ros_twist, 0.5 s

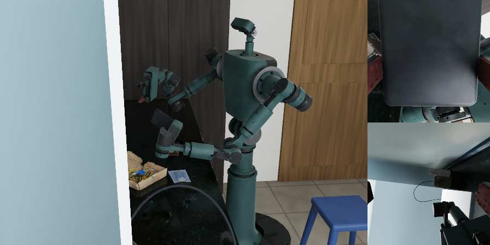R 524 -40 341, 62 78 -7, 6 -14 -99, 86. L 401 62 173, -48 -88 -3, -40 19 90, 76. Camera 945 1678 831, -32 -88 -34, -94 34 0

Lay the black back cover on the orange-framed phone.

right_twist: {linear: {x: 0.000, y: 0.000, z: 0.000}, angular: {x: 0.00, y: 0.00, z: 0.00}}
right_gripper: {position: 0.086}
left_twist: {linear: {x: -0.077, y: -0.141, z: -0.203}, angular: {x: 0.80, y: -1.23, z: -0.61}}
left_gripper: {position: 0.070}
